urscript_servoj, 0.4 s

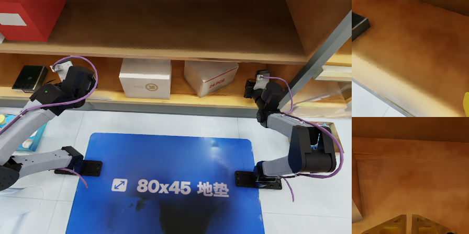R joints 4 82 33 35 -7 -1, 418 -354 181, 95 18 -24, 18 -98 -1, 0. L joints -31 59 62 -52 -51 -44, 274 383 287, 76 45 -48, 53 -85 3, 92. Camera -195 -33 914, 47 2 -88, 7 -100 2
servoj([0.0646, 1.4313, 0.5770, 0.6052, -0.1203, -0.0251]) # right
rq_move(255) # right
servoj([-0.5478, 1.0348, 1.0855, -0.9110, -0.8887, -0.7640]) # left
rq_move(2) # left

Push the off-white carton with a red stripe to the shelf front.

servoj([0.0818, 1.4339, 0.6053, 0.6572, -0.1215, -0.0227]) # right
servoj([-0.4285, 0.9664, 1.1006, -0.9680, -0.8148, -0.6614]) # left
rq_move(0) # left
